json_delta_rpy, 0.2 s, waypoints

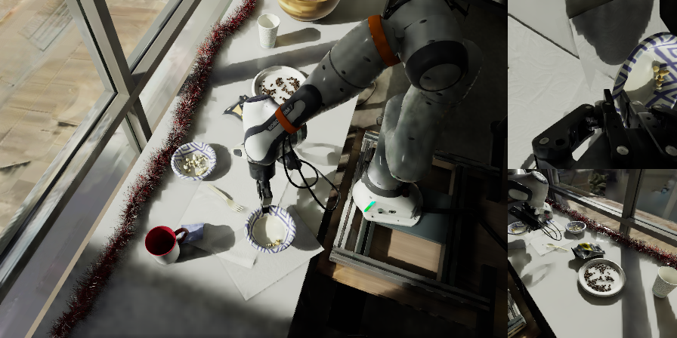R 308 208 71, -24 45 -86, -46 73 51, 14. Camera 163 713 1179, 17 -48 -86, -94 -35 1

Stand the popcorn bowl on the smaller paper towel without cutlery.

{"arm": {"position": {"x": -24.7, "y": 12.0, "z": -13.6}, "rotation": {"roll": -1.3, "pitch": -0.7, "yaw": -1.4}}}
